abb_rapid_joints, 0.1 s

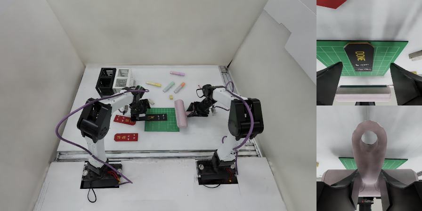R joints 2 104 66 -52 -20 92, 309 -199 52, -1 34 -94, -100 -2 0, 29. L joints -30 114 78 -48 11 -118, 326 60 37, 1 -21 -98, 100 -2 2, 82. Camera -110 19 852, 52 -3 -85, -4 -100 0
T_ROB_R: MoveAbsJ [2.1,103.8,65.5,-51.8,-19.6,91.9], vmax, fine, tool0;
T_ROB_R: g_MoveTo 29.4;
T_ROB_L: MoveAbsJ [-29.9,113.6,78.0,-48.0,10.9,-117.6], vmax, fine, tool0;
T_ROB_L: g_MoveTo 81.6;

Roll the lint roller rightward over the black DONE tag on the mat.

T_ROB_R: MoveAbsJ [3.7,103.7,65.6,-51.3,-19.6,93.7], vmax, fine, tool0;
T_ROB_R: g_MoveTo 0.0;
T_ROB_L: MoveAbsJ [-34.2,115.9,85.9,-60.5,0.2,-117.2], vmax, fine, tool0;
T_ROB_L: g_MoveTo 41.7;
